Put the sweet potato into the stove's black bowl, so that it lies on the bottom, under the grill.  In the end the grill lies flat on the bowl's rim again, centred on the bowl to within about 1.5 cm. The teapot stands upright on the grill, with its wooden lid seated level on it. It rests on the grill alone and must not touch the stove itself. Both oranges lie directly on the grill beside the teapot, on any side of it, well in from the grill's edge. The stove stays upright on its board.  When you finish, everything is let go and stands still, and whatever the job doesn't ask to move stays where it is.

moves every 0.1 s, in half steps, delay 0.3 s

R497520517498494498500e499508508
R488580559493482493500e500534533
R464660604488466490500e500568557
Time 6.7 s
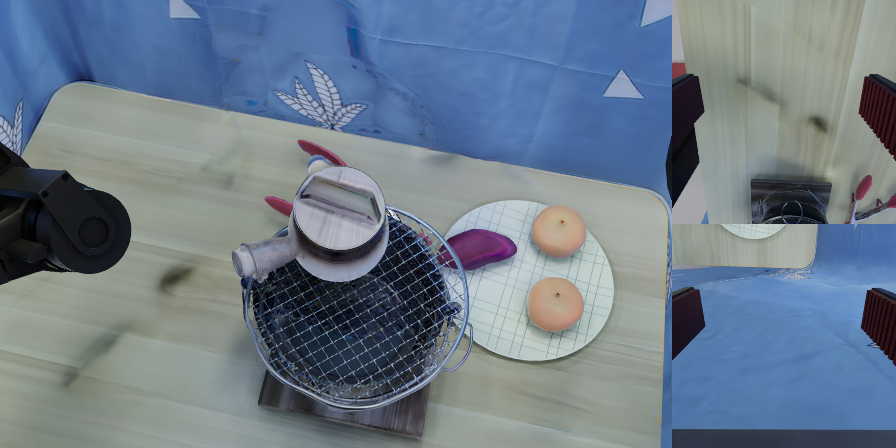C560 R607620352504596526518474595087e539553288 L390679363503600498516501599087e434645336

R425742625485454497500e503596575
R380808613485452507500e510618579
R420698553489474508500e507576548
R403706528492478514500e512580543
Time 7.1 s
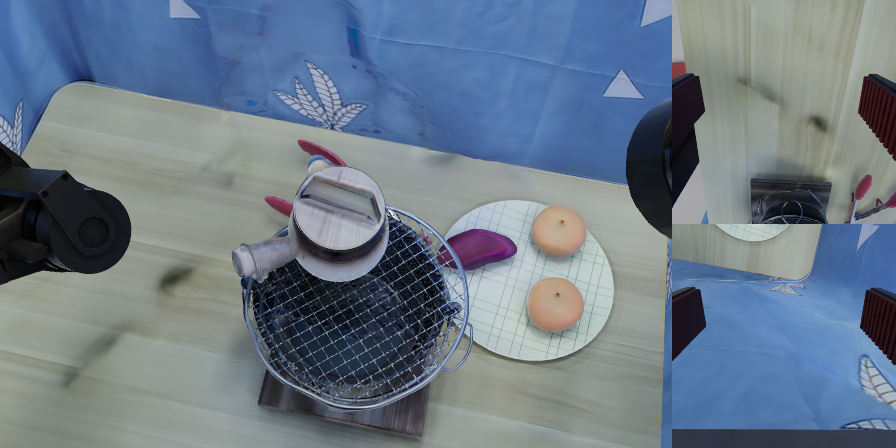C560 R600643368504597522498478598087e538561294 L390679363503600498516501599087e434645336

R350774527496474523500e517608548
R390690498493486520500e512576532
R404654485495494519500e515568524
R390664490500496522500e519576525
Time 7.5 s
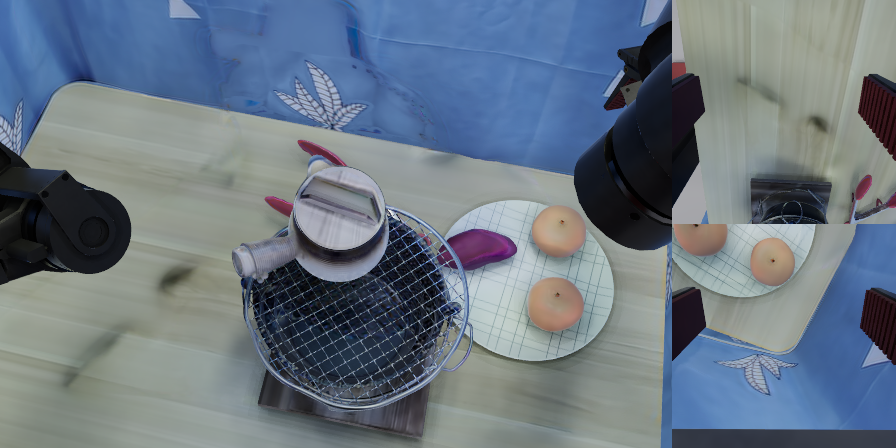C560 R576693383491598517476482595087e540579305 L390679363503600498516501599087e434645336

R412628475497500519500e515560518
R473552487497502507500e507528507
R502512498
R506504501
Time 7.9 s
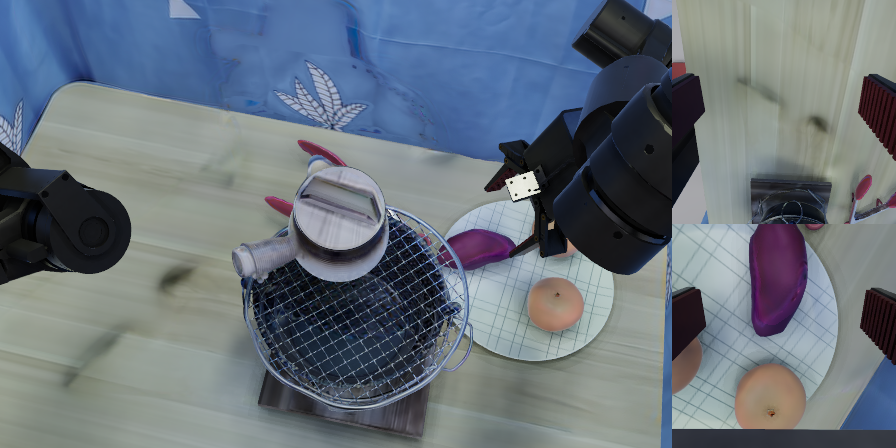C560 R552728380474596513473480594087e542595311 L390679363503600498516501599087e434645336

R506504501
R506502501
hold
hold
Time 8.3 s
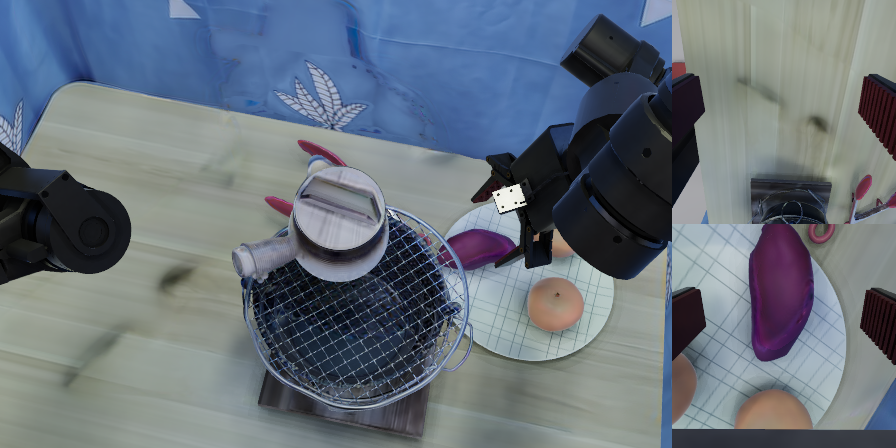C560 R550731380473595513473480594087e543597311 L390679363503600498517501599087e434645336

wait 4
L502500502e500500500
L506502509502508498500e500502498
L511506518504516497500e498504498
L519508527506522497500e497508496
L526510532507530495500e497508496
L533512537507534493500e497508496
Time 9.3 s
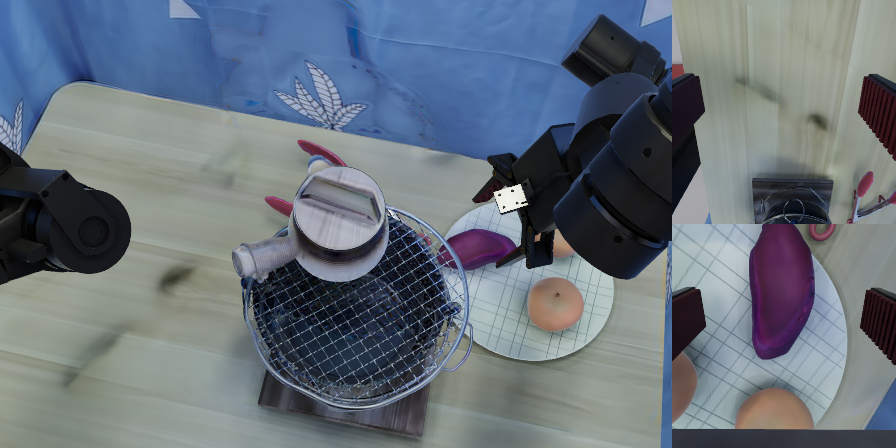C560 R550731380473595513473480594087e543598311 L391679364504600499521500598087e433645336

L542514541508540490500e495510495
L552514541508546490500e495514493
L560514538508548488500e495514493
L569516534510552486500e494514491
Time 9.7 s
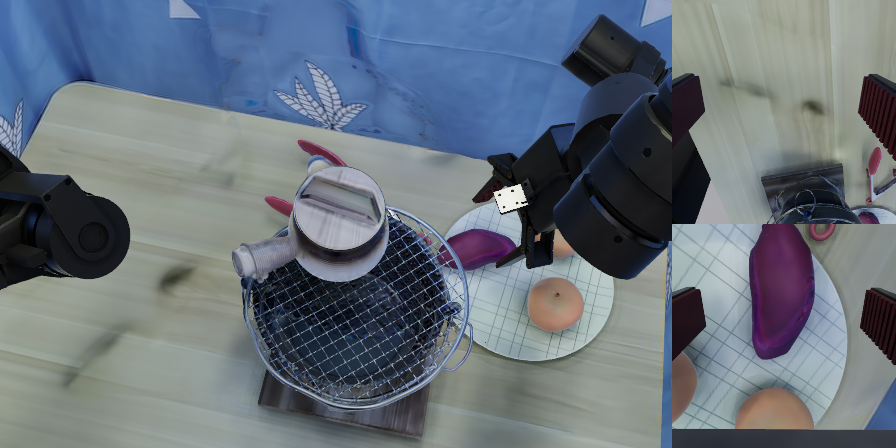C560 R550731380473595513473480594087e543598311 L397681372509600503542493590087e433646335

L576516529509554484500e494516491
L585516521509558482500e492516491
L590514512509560480500e492518489
L592512502509558480500e492518489
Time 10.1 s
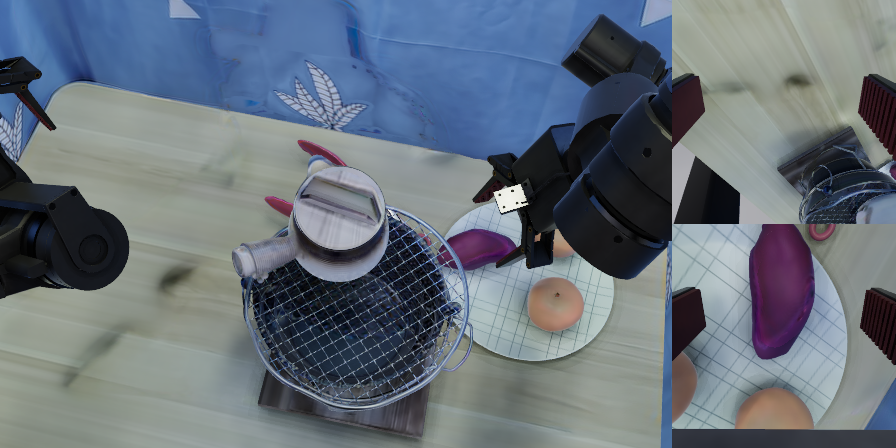C560 R550731380473595513473480594087e543598311 L410684380520598505571482568087e431649334

L596510491508558478500e494518487
L596508480508558476500e494516489
L592506471506556475500e494516489
L589502463504554475500e492516489
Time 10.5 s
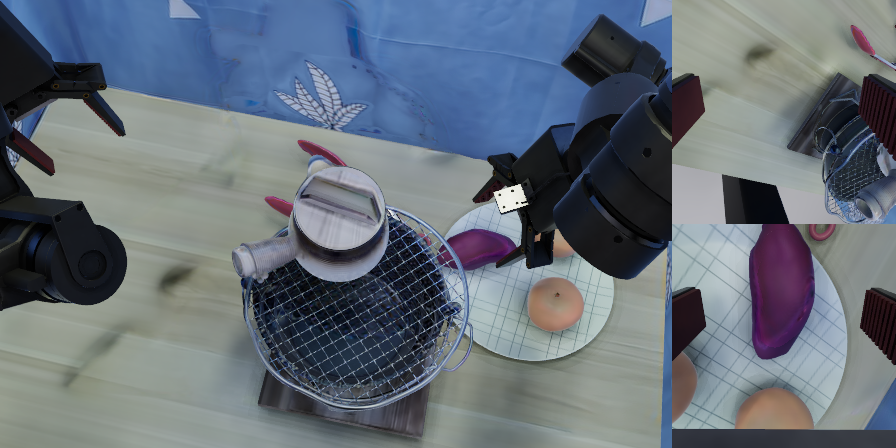C560 R550731380473595513473480594087e543598311 L430686382535593500590466529087e430653332

L581498455504552475500e492516489
L574494450503548473500e494514489
L568492447501544473500e494514489
L559490446502540475500e494512491
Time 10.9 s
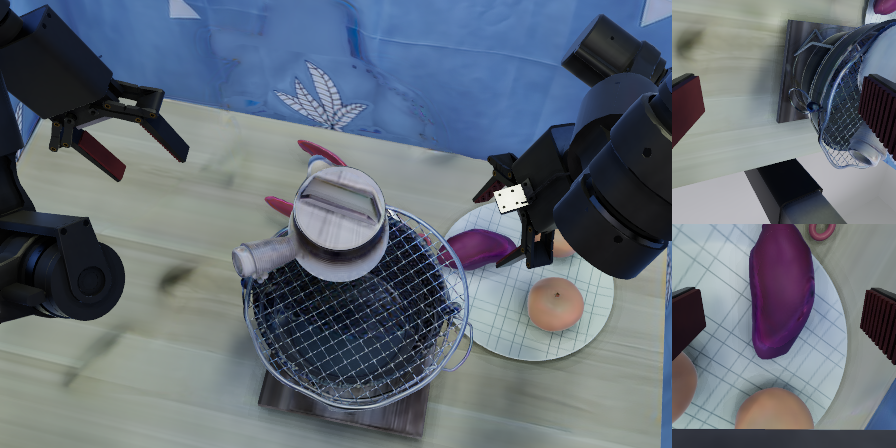C560 R550731380473595513473480594087e543598311 L449687376550586486585449489087e428656330

L550488450502536477500e494512491
L540488454500530480500e495510493
L531490460499526482500e497508492
L524490465499520486500e497506494
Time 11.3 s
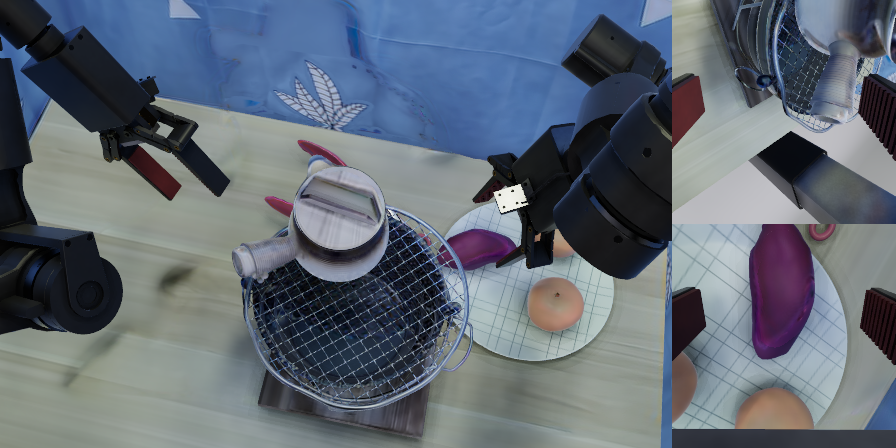C560 R550731380473595513473480594087e543598311 L463685365558576471566435462087e427658328

L516492475500514490500e497506494
L508496486499508494500e499504496
L503500495e500502498
hold
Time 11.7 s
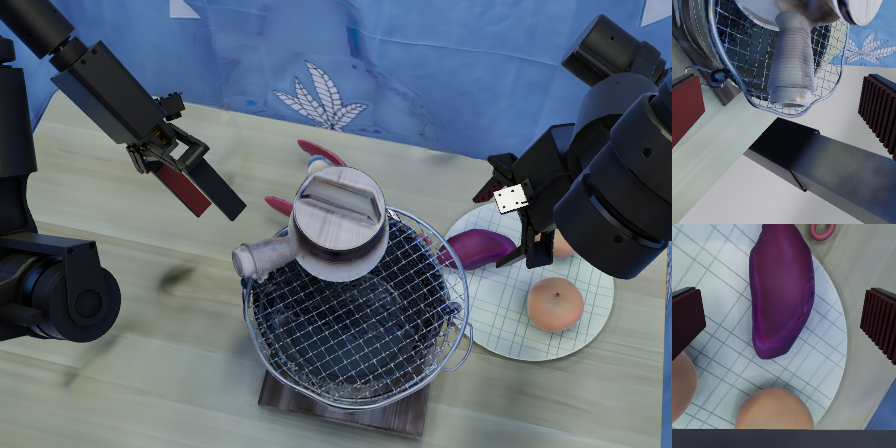C560 R550731380473595513473480594087e543598311 L469682357561569460550428452087e426660327

hold
hold
hold
R502512502500500500481 L508506497500500500484
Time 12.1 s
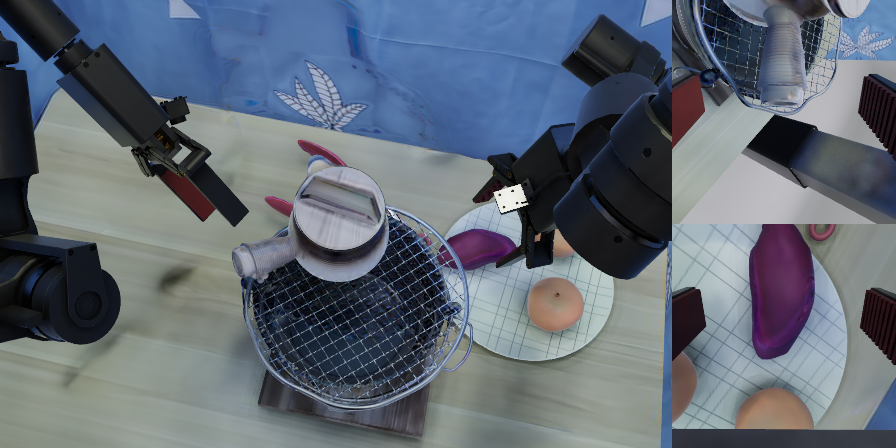C560 R550731380473595513473480594087e543598312 L470682356561567458547427451087e426660327

R502524502500500500481 L515514493500500500484
R502530502500500500486 L519516491500500500488
R502522502e516504511 L513512494e470522493
R498522502e516500511 L511512494e462526495
R492524503 L508520490
R491526504 L512520490
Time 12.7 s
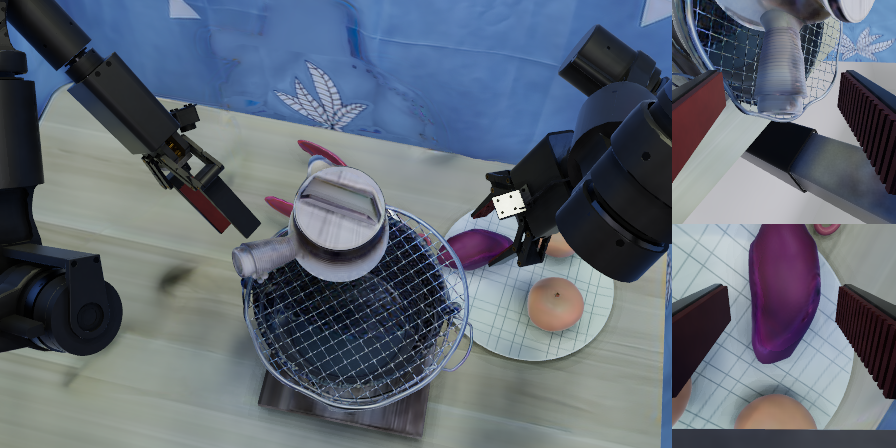C560 R551736380473595513473480594065e545600312 L473684355561567458547426451068e426662325

R494522501 L512514490
R494524501 L512512490e466520494
R494526503 L515516491e457524496
R492528503e516512509 L510522490
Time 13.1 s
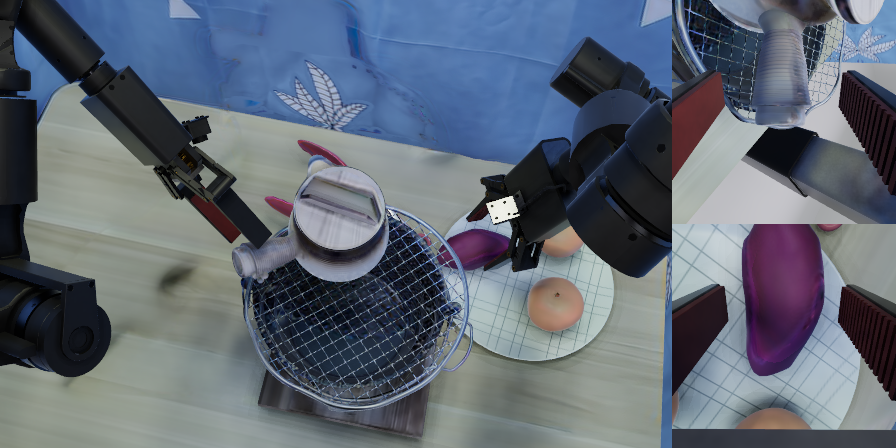C560 R549740381473595513473480594066e547602314 L476687354561567458547427451069e422665323

R494522501e516506509 L508516490
R496514501 L507508493
R496510501 L505506495e466512502
R498506500500500500460 L504504497500500500460e465510506
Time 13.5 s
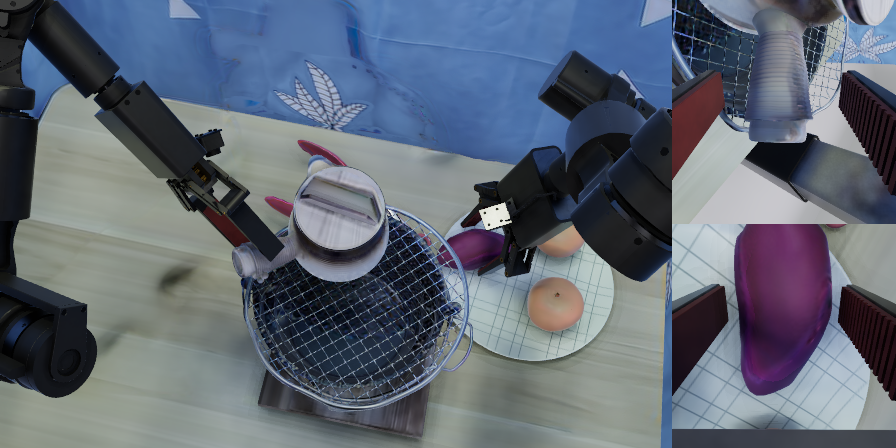C560 R548745382473595513473480594066e549605315 L479690352561567458547427451069e417669321

R500502500500500500460 L496506501502500502460
R502502500500500500460 L498502500500500500460
R504500501500500500460 L500500500500500500460
R502496500500498500460 L500500500500500500468
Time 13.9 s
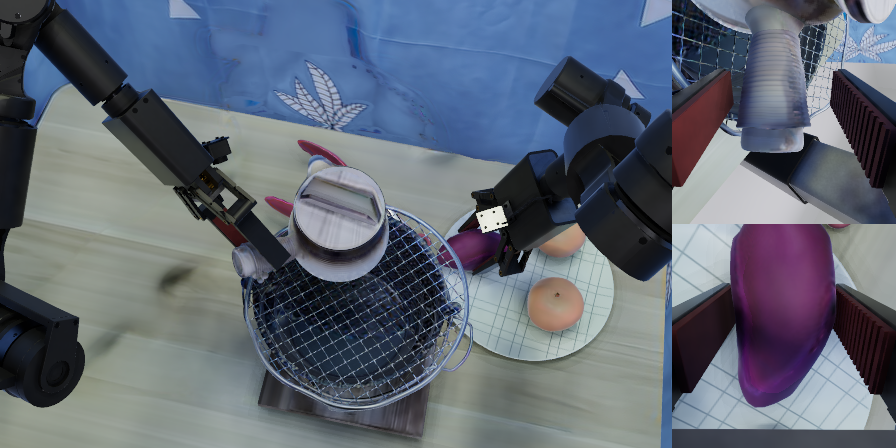C560 R548747382473595513474480594055e549606315 L480692350561567458547427451040e413670321

R500496500500500500460 L500500500500500500468
L500500500500500500468
R499482496 L498482502
R501466494 L499464504
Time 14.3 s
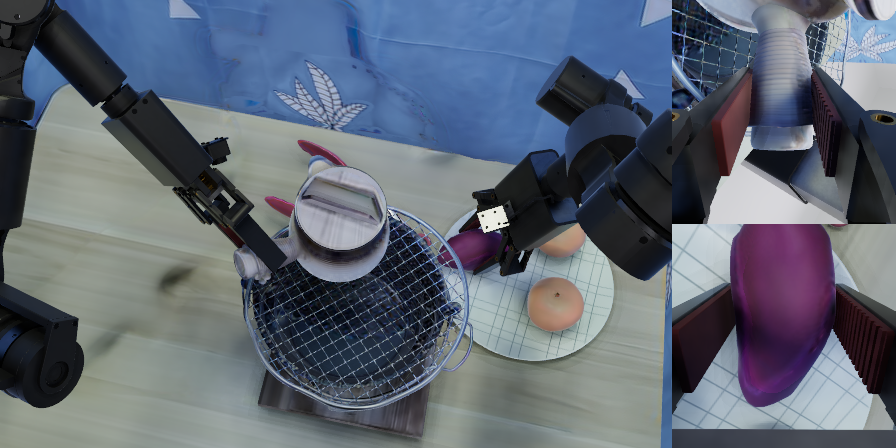C560 R548747382473595513473480594055e549606315 L480692350561567458547427451032e413670321

R502432489 L499444506
R503404483e484408489 L498432509e487478541
R501390492502498500490e492404487 L497428515e478474549
R500388500500496502490 L489432520
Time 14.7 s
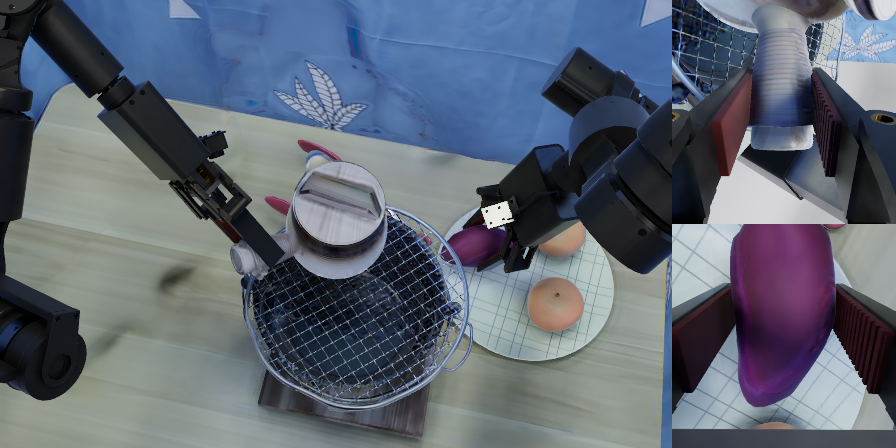C560 R549742381473595513474480594055e548601315 L479687350560568458548427452032e414668324

R500390502500496502490 L490432524
R500392502502496500490 L491432526
R496390503502496500490 L487432529e479458553
R495390505500496500490 L487432531e471456552
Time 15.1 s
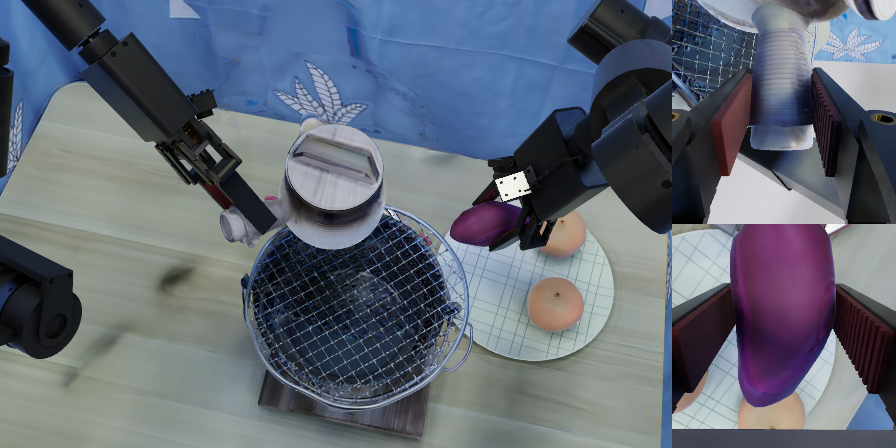C560 R549720379472595512472480594055e546584311 L478673353560568458548427452032e412662332

R497436505 L489462520
R501482504 L497488507
hold
hold
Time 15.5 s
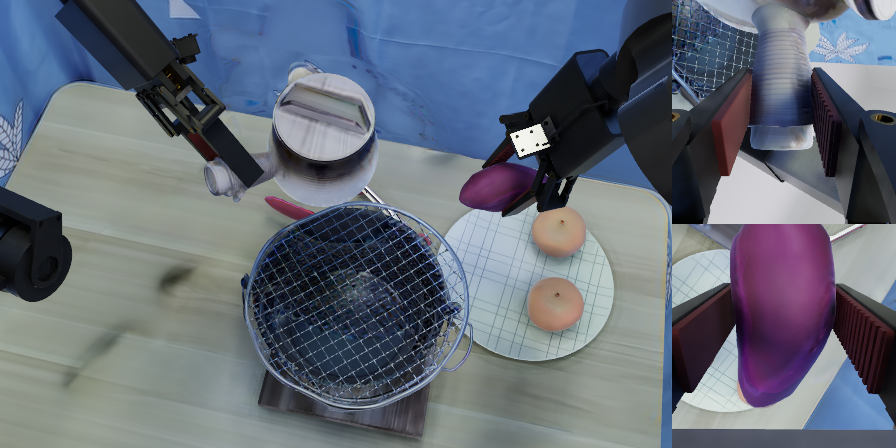C560 R549699379472595512469480593055e544572307 L475661359561568458548427451032e410655341

hold
L505506505500496498490e497506494
L517528517495486495490e491526481
L528556533490472492490e479550461
L528586552488460490490e467568441
L517612570488450492490e460578424
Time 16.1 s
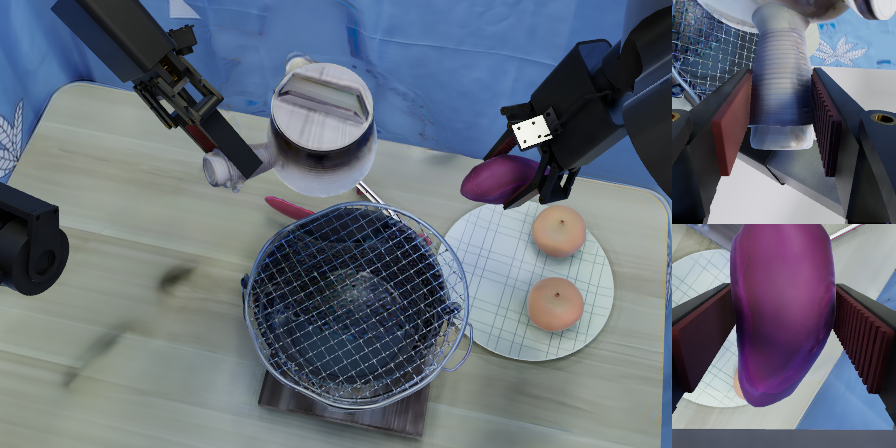C560 R549698380472595512469480593055e544570306 L477662361564566461549426454032e408657339

L495634584489442494490e453580409
L466648590491440498490e449576400
L436652585494442503490e450564395
L416646572499446506490e453552397
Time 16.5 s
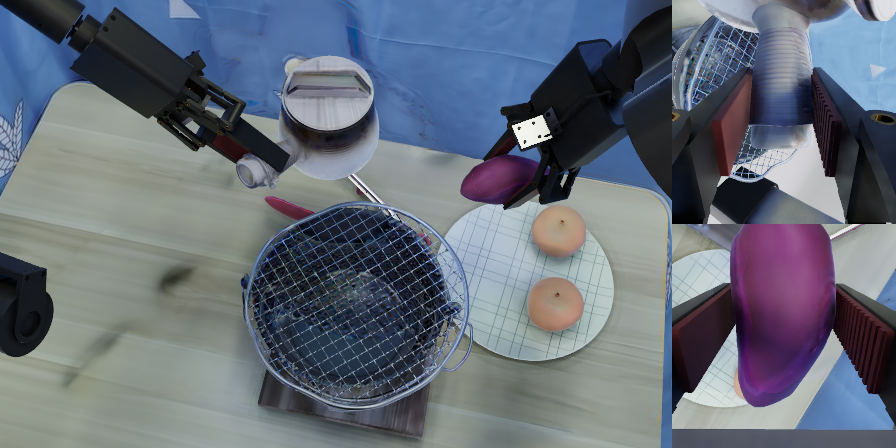C560 R549698379472595512469480593055e544570306 L481679374577560478555420475032e402669328

L407628558501454508490e458540406
L415598538501466508490e468526427
L444558518503480506490e482514455
L479522506502492502490e492506479
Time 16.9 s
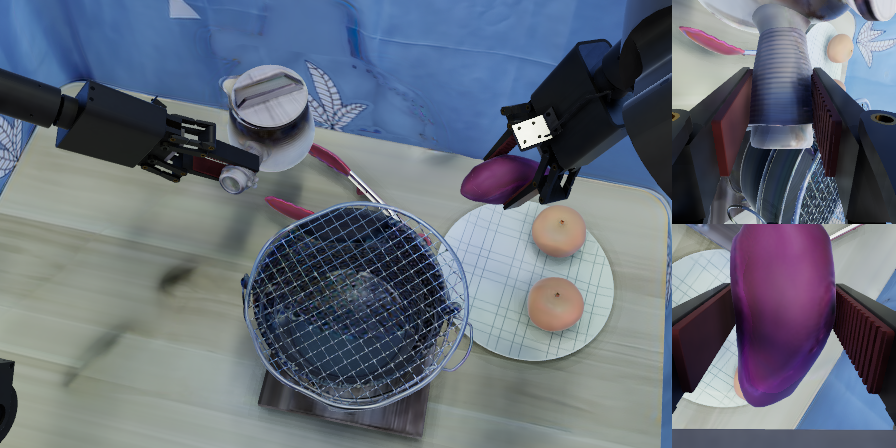C560 R549698379472595512469480593055e544570306 L468709391579561510561421500032e392681309

L496504501
hold
hold
hold
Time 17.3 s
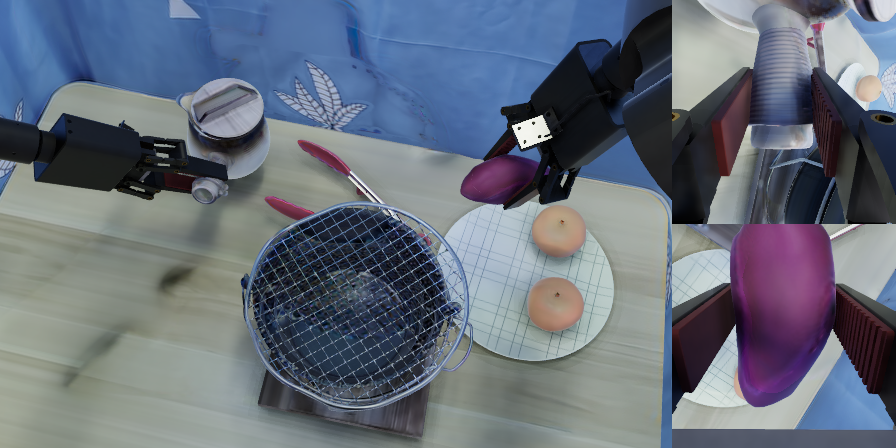C560 R549698379472595512469480593055e544570306 L458720396575563521563423508032e389684299

L500512500
L500524500
L500528498
L500528498e465500496
L500528500e457500498
L496532499
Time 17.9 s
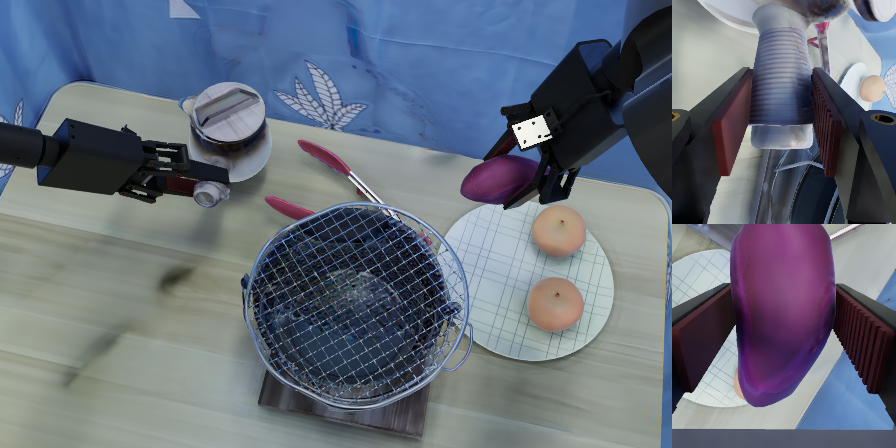C560 R549698379472595512469480593055e544570306 L458723395575563521563423507032e388684299

L498530498
L500528500
L500528500e472498501
L500520500e464496503
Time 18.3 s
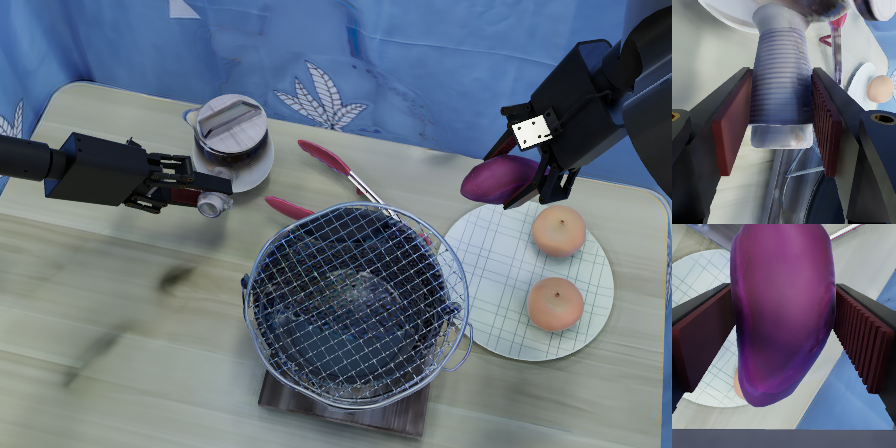C560 R549698379472595512469480593055e544570306 L458729395575563521563422507032e383685297

L496514499
L498506500500500502540
L500502500500500502540
L500500500500500500536
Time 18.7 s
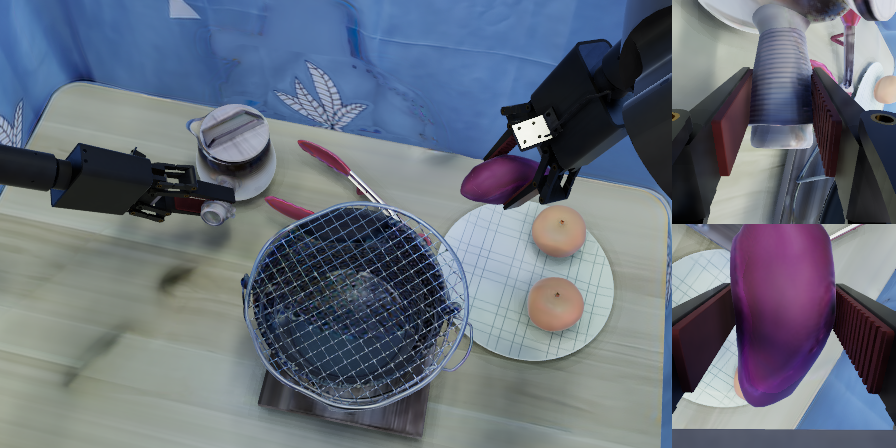C560 R549698379472595512469480593055e544570306 L459733395575562521562422508032e379684297

L500502498498500500517
L498502500
hold
hold
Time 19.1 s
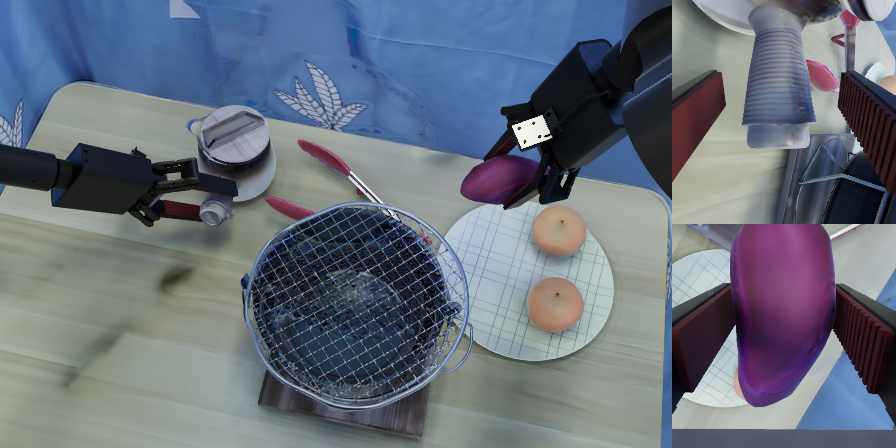C560 R549698379472595512469480593055e544570306 L459733395575562521563422507069e379684297

hold
L487490496
L474478491
L457464489500500500469e452496493
L447456487500500500469e442494492
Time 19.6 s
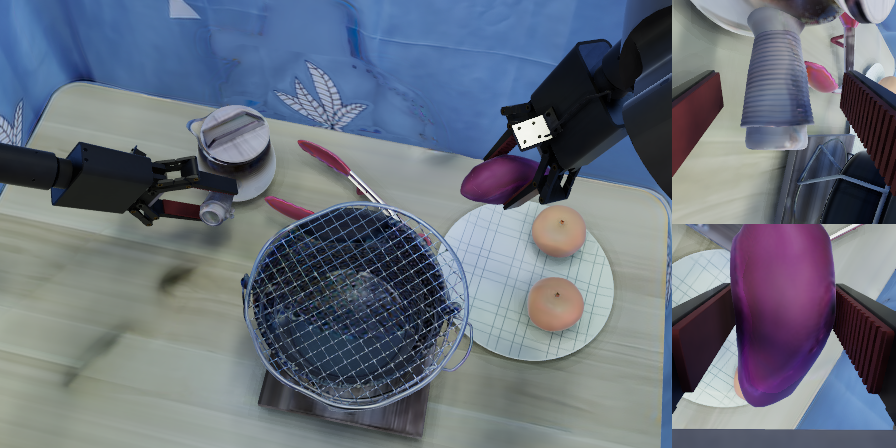C560 R549698379472595512469480593055e544570306 L459733395575563521563422507070e378684297

L445450490502500502478
L452444491
L473466495500500500505
L492492499
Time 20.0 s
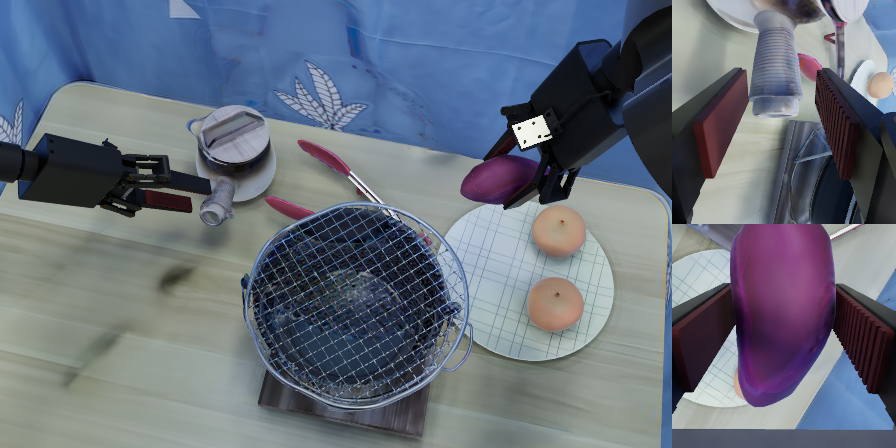C560 R549698379472595512469480593055e544570306 L450725393575562521562422507038e371684296

hold
hold
L502502491500502498500e497500496
L513506471501506496500e493502483
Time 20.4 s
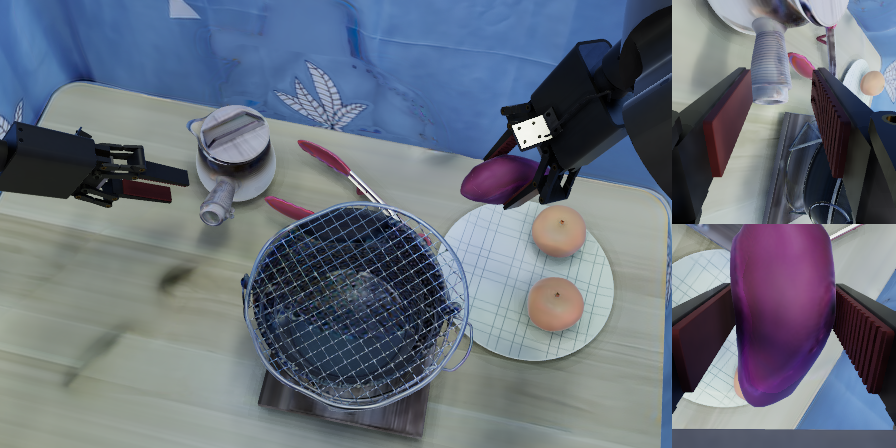C560 R549698379472595512469480593055e544570306 L445719392575562521563422507037e367683296

L524514445501512492500e488502466
L536518416501518486500e483502450
L544516394502520479500e478502435
L546512376500518476500e473498420
L546504363499516472500e471492410
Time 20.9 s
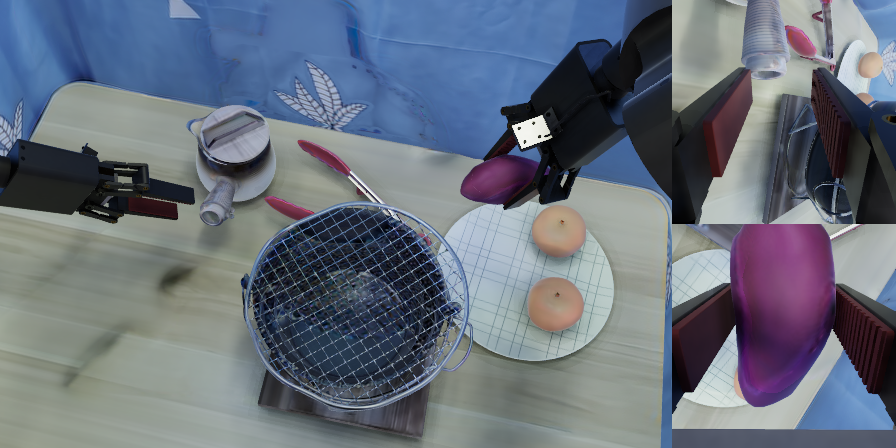C560 R549698379472595512469480593055e544570306 L449720384579559517559419501037e365683291

L543492358500514467500e471486399
L536478361499506464500e472478393
L528464373499498462500e471470385
L518456389497490464500e475460385
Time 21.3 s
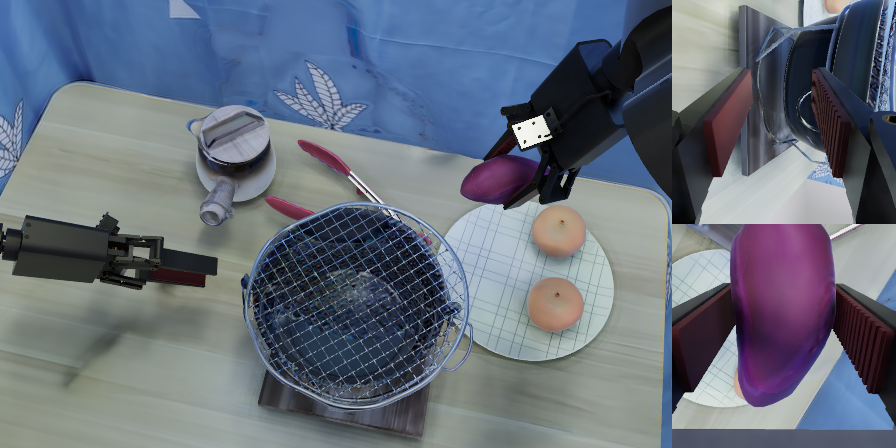C560 R549698379472595512469480593055e544570306 L459721358591542506542410491037e360682274

L506452409496480466500e479452386
L493452430497474470500e484444389
L481458451493468475500e489440396
L470466471492462479500e495436403
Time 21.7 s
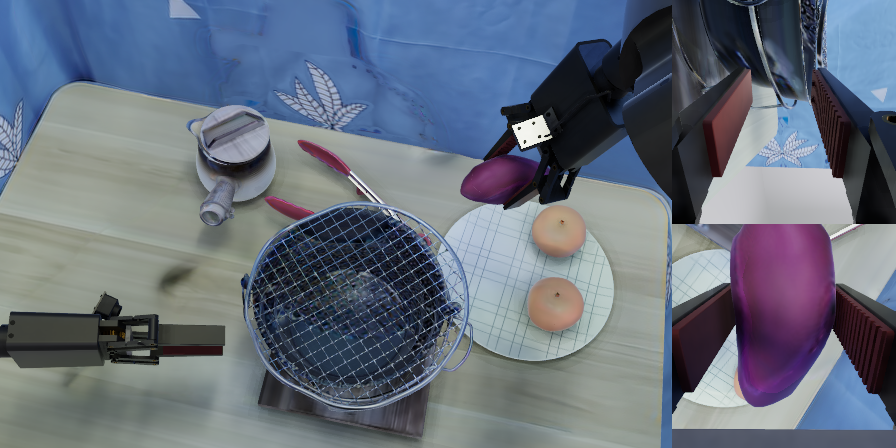C560 R549698379472595512469480593055e544570306 L465712333599515509516402489037e354675252

L460476483491462485500e498434413
L454488492488462492500e502436422
L453496498489464496500e506438434
L455504498489468498500e508446446
